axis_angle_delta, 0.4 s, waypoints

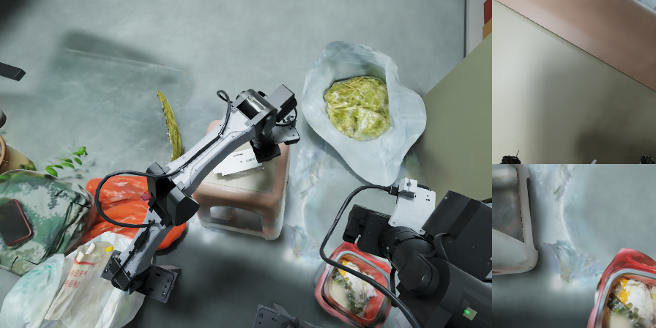R 277 -273 711, 48 0 -88, 1 -100 0, 94. L 441 -13 529, 11 -14 -98, -80 -60 -1, 50. Camera 127 -57 1199, 36 12 -93, 32 -95 0

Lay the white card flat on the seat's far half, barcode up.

right position: 0.0 0.0 0.0
left position: 0.5 -0.3 0.8; rotation: -0.55 -0.83 0.00 1.7; gripper: 4.4
